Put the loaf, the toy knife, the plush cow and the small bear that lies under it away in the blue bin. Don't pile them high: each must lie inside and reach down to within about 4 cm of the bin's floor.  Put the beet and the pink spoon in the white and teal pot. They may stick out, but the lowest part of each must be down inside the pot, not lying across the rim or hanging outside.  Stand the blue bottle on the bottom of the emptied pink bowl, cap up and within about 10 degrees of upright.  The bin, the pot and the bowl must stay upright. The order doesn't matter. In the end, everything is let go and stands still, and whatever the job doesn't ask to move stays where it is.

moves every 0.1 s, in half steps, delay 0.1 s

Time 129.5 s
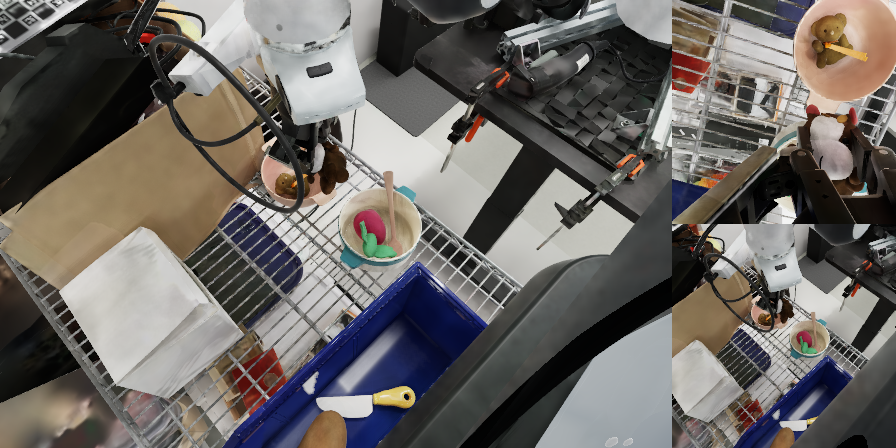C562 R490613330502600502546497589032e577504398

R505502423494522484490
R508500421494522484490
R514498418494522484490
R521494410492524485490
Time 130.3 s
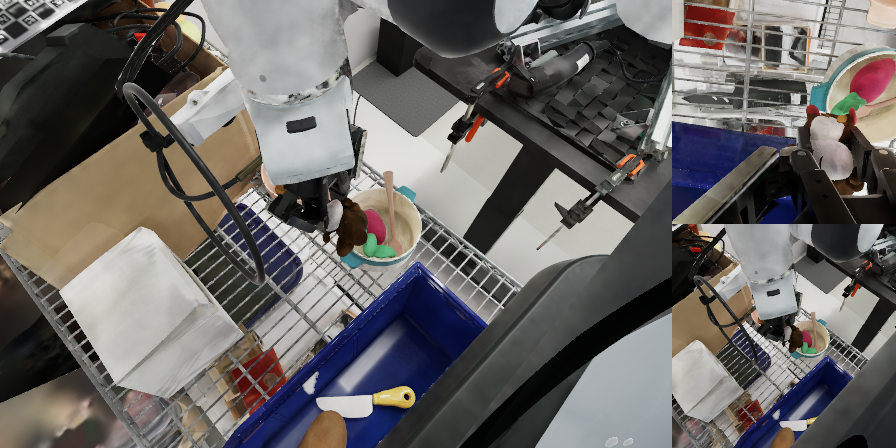C562 R497610306514599490560499580032e576515389

R530494431499514492490
R534492432499514492490
R537490430497516490490
R545488423497518490490
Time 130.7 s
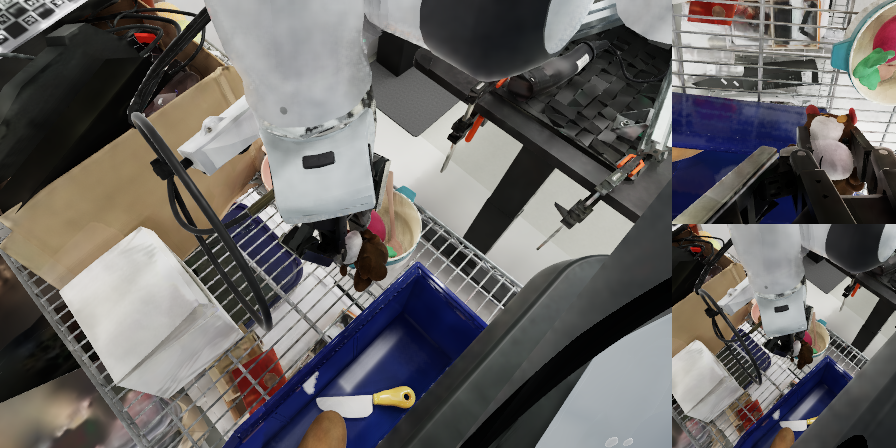C562 R502609296516598487564500577031e577516385

R534492438499514492490
R536506436497516492490
R538520432497518490490
R541530424495520490490
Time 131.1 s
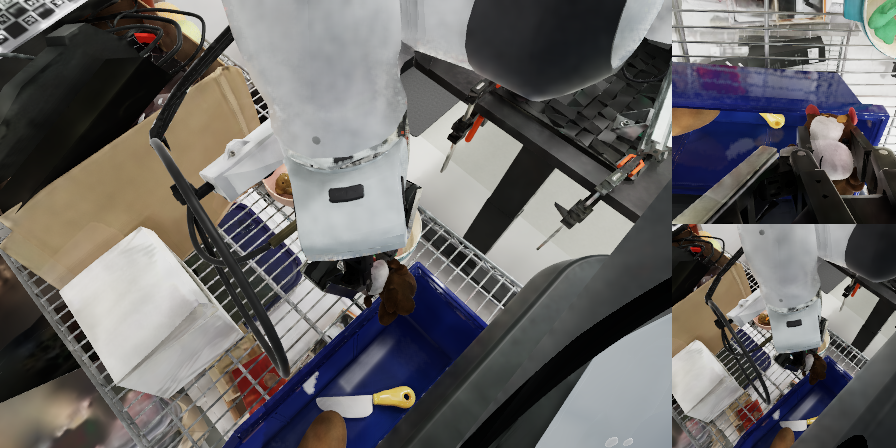C562 R509607287519597483568499573031e578517382

R528528437495516494490
R519550450498512496490
R512570461500508498490
R509588463502508498490
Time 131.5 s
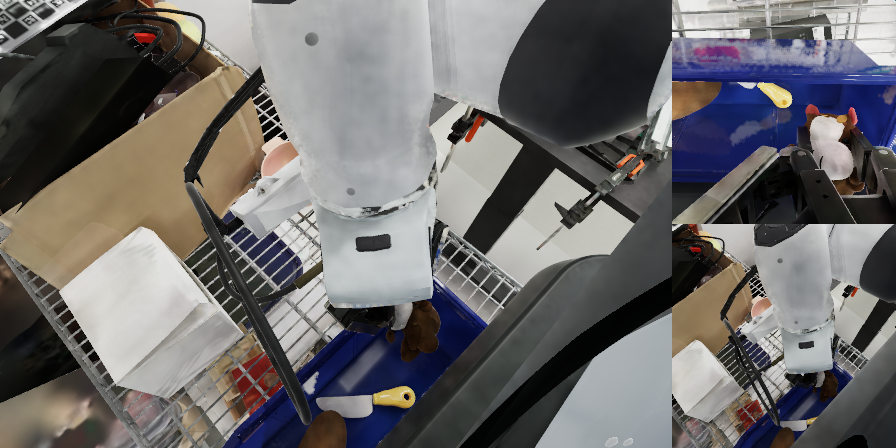C562 R515611279521596480572499570031e579520380

R503574470502508500490
R498582474502508502490
R492582481502506504490
R491580485504506504490
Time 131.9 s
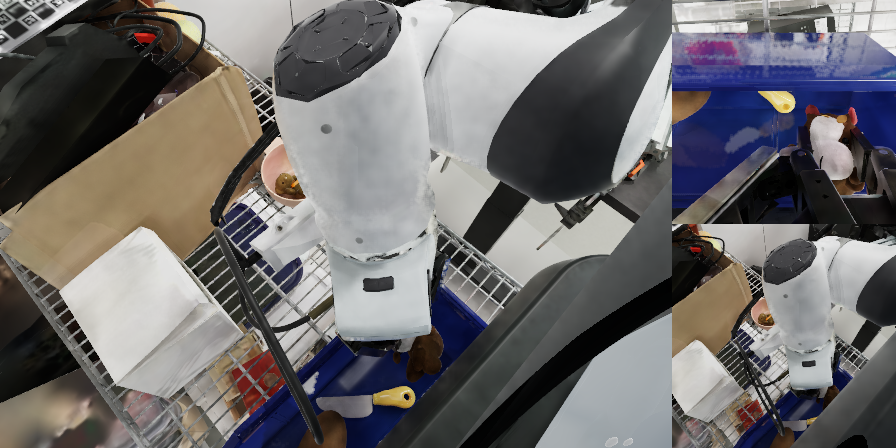C562 R517622276523595478573499569031e578526377

R489570487504504504490
R489562487505504506490
R489554489505502506490
R489548491507502505490
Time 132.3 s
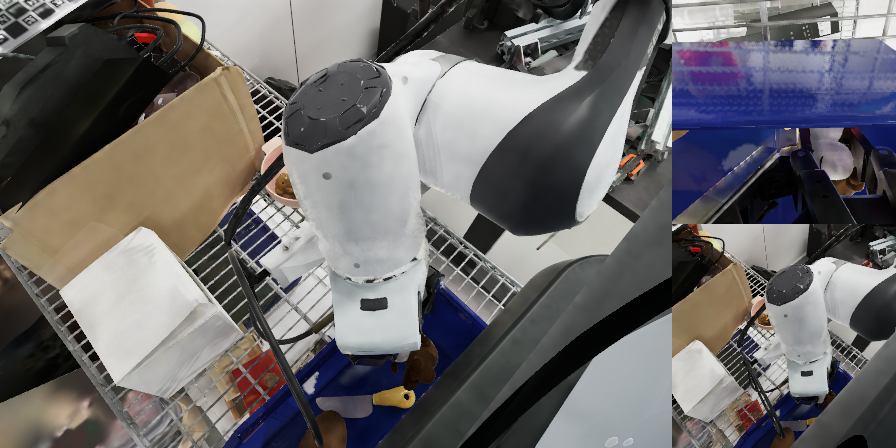C562 R518631274523595477574498568031e578532376

R487540493507502505490
R487536493507500507490
R489534493507500507490
R489534495507500507490
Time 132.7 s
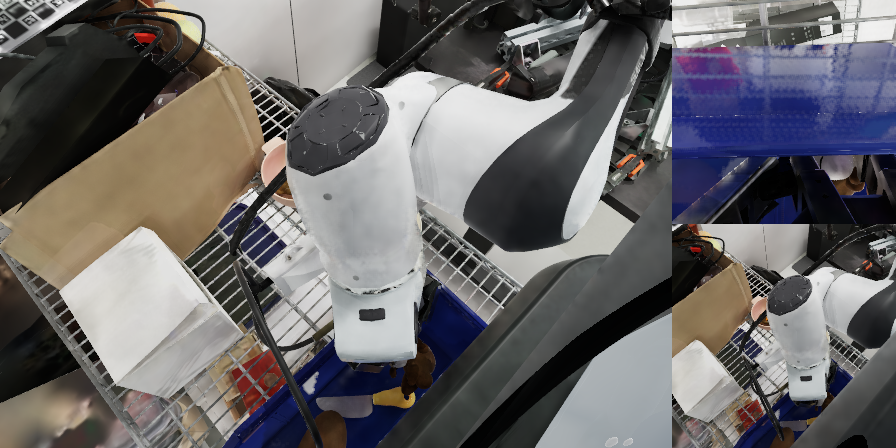C562 R518635273523595477574498567031e579536374

R489534495507500507490
R489534495507500507490
R490530497505500508490
R488524497505500508490
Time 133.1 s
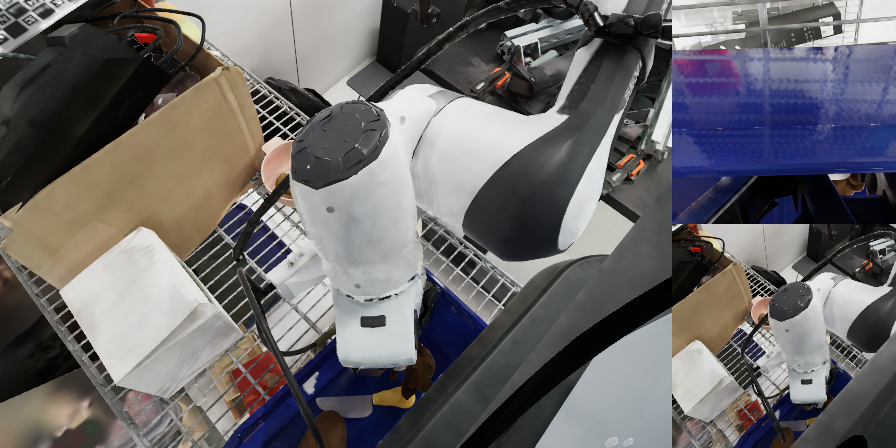C562 R518638273523595477574498567031e579538374

R488520499507500507490e514522481
R488516501507500505490
R492514499507500505490
R495510494
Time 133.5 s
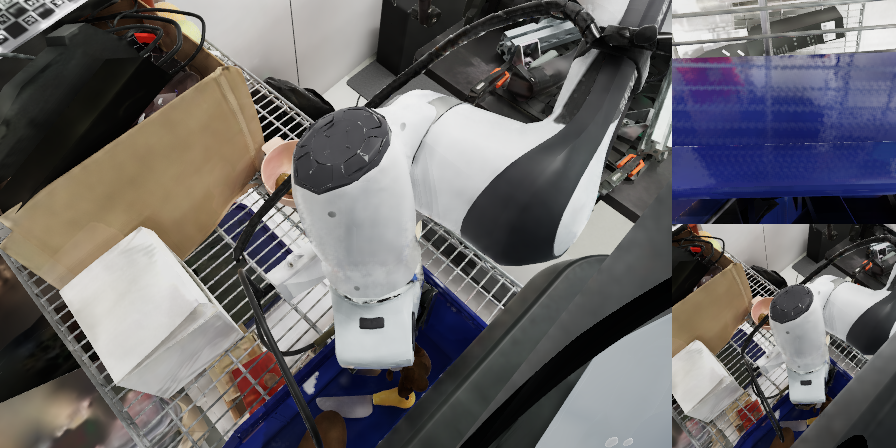C562 R517639273522595478575499567031e580539373

R497508494
R500506498
R500504502
R500502504
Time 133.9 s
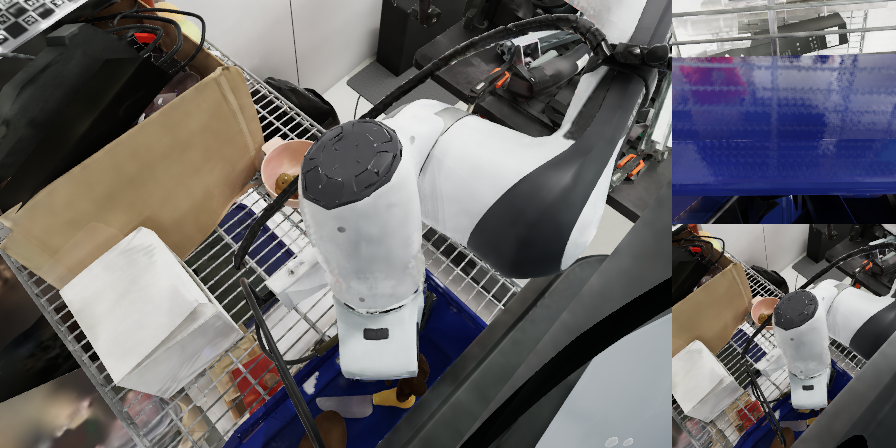C562 R517641272520596479574499567031e581541371

R498500504
hold
hold
hold
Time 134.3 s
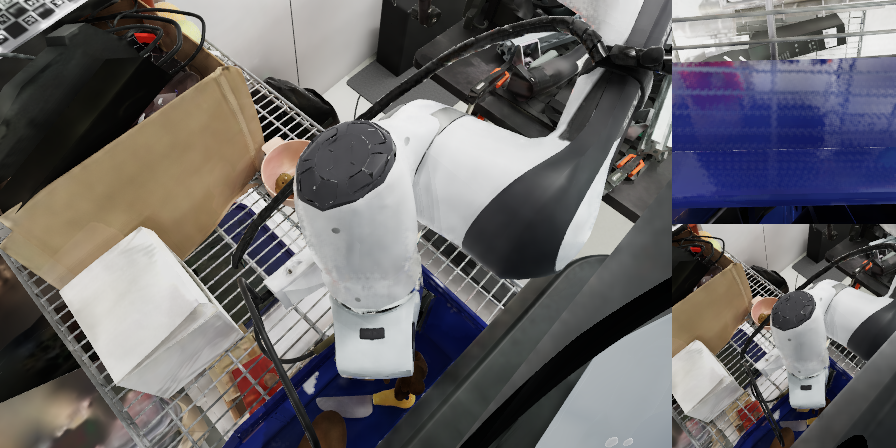C562 R517641273520596480574498567031e581542371

hold
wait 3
R502500500500500500522
R502500502500500500522
R502500502500500500522
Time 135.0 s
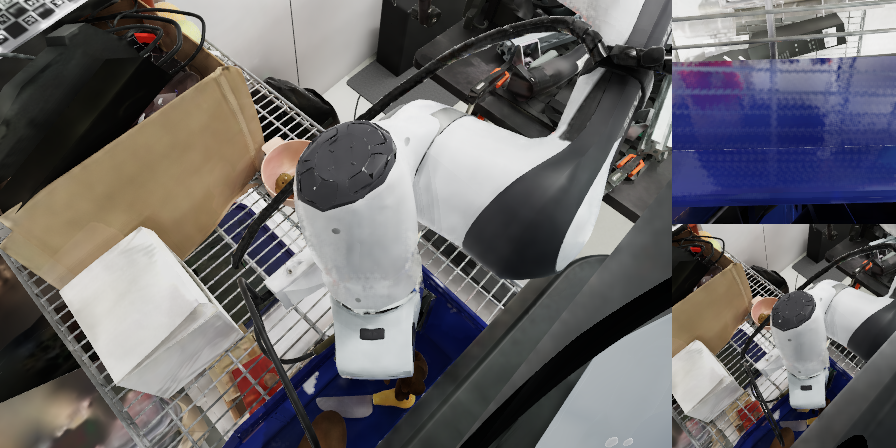C562 R517641273520596480574498567035e581542371

R502500502500500500514
hold
hold
hold
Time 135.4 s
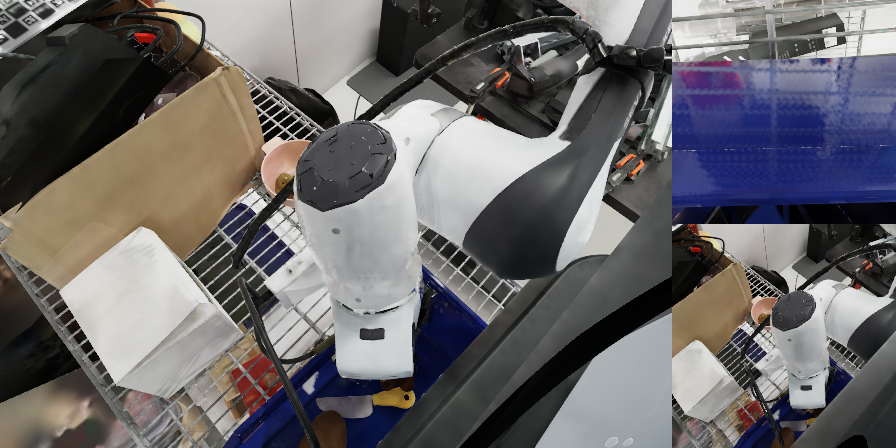C562 R517641273520596480575498567053e581542371

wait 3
R498496500
R498496500
R494464505
R491434511
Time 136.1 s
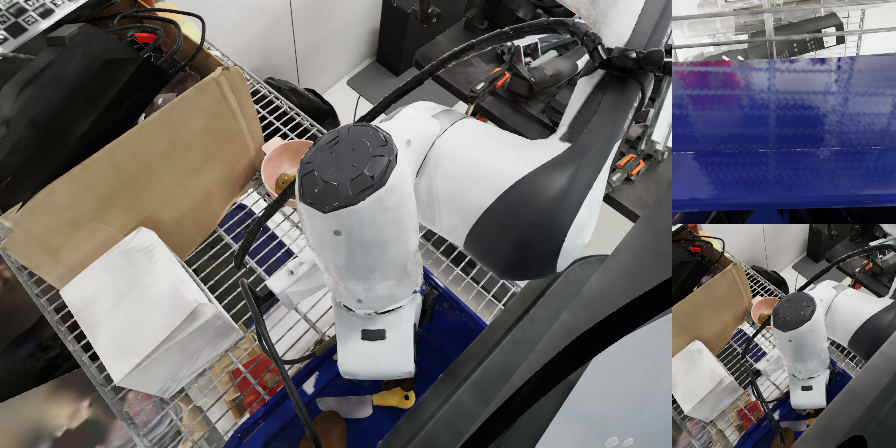C562 R517641273520596480575498567053e581541371

R486392517
R486360525
R481362556504496500500
R476374585506494503500
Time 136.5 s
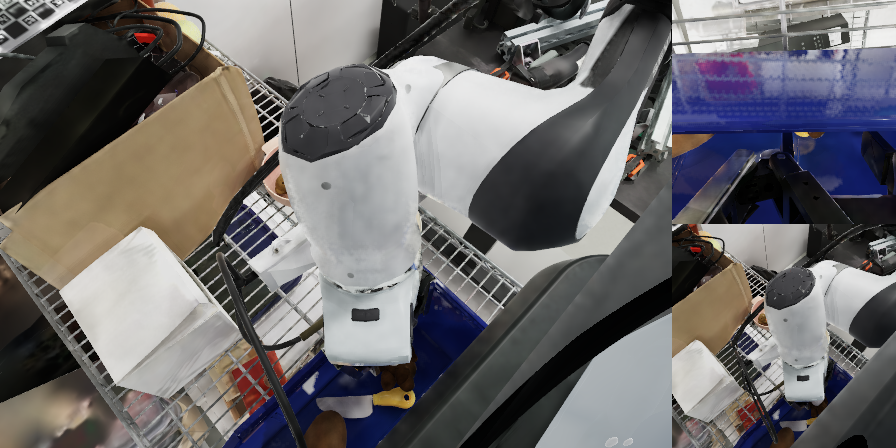C562 R513627273518596478575501566053e580533374

R476426603509490507500
R480470610511486509500
R482506610511484513500
R488518580509486513500
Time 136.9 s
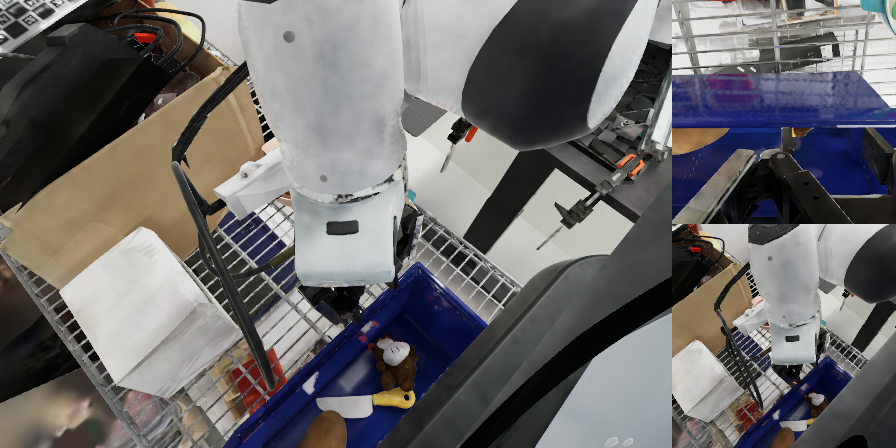C562 R507614286515597481574502567053e578519381

R485522578509486515500
R479522578512484519500
R470520587512482521500
R477512571510484517500
